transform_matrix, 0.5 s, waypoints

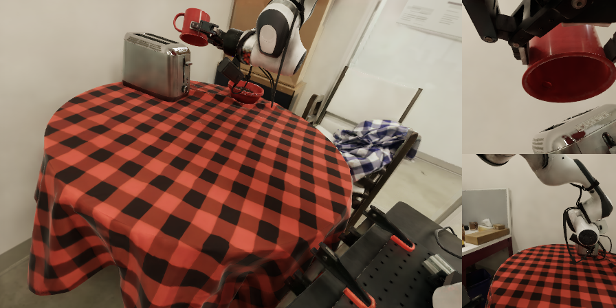R 859 -16 252, 92 39 -2, 35 -85 -41, 81. Camera 168 407 345, 59 -60 -54, -59 -77 22
matrix: 0.175 0.347 0.921 0.859 -0.366 -0.846 0.388 -0.016 0.914 -0.405 -0.021 0.252; gripper: 0.081

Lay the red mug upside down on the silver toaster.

matrix: -0.190 0.418 0.888 0.924 -0.087 -0.908 0.409 0.001 0.978 0.001 0.209 0.246; gripper: 0.041
